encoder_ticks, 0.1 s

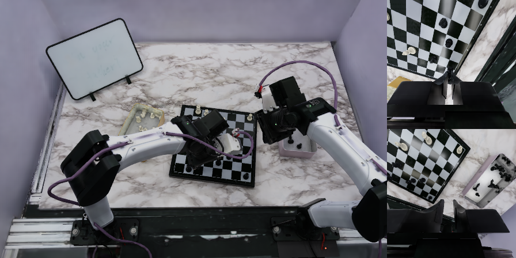R joints 22 74 61 -52 -2 -4, 252 -201 138, 37 18 -91, 44 -90 0, 28. L joints -57 100 70 -42 6 21, 195 12 71, 10 -31 -94, -97 -22 -2, 10. Camera -169 45 953, 48 -1 -88, -2 -100 1
2295,2891,2741,1460,2027,2003,28,1403,3181,2847,1575,2111,2290,10

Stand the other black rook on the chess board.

2295,2890,2738,1463,2029,2005,27,1404,3185,2847,1573,2113,2290,0
